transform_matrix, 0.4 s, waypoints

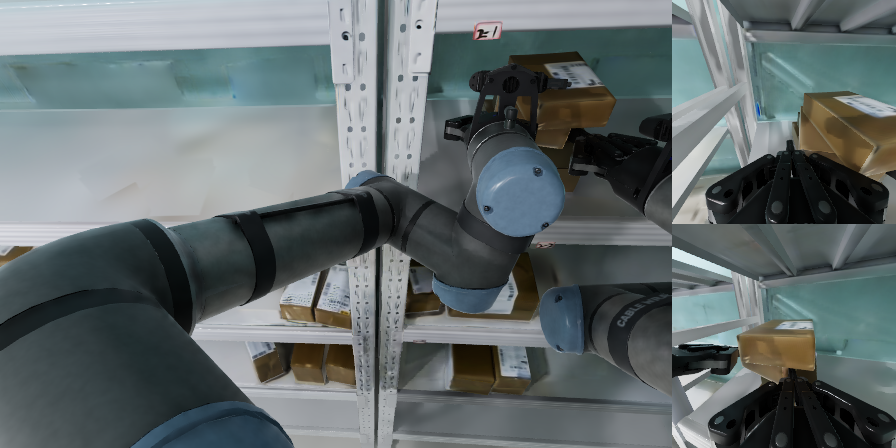R 575 -338 126, 94 29 -17, 29 -96 -2, 0. L 618 -210 131, 93 -12 -33, -13 -99 1, 0. Camera 30 -30 514, 68 8 -73, 5 -100 -6
right matrix: 0.171 0.287 0.943 0.575 0.028 -0.958 0.286 -0.338 0.985 -0.023 -0.172 0.126; gripper: 0.000
left matrix: 0.332 -0.128 0.935 0.618 -0.033 -0.992 -0.125 -0.210 0.943 0.011 -0.333 0.131; gripper: 0.000

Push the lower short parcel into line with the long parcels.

right matrix: 0.171 0.285 0.943 0.586 0.027 -0.958 0.285 -0.357 0.985 -0.023 -0.171 0.126
left matrix: 0.335 -0.133 0.933 0.609 -0.036 -0.991 -0.128 -0.235 0.942 0.009 -0.337 0.131
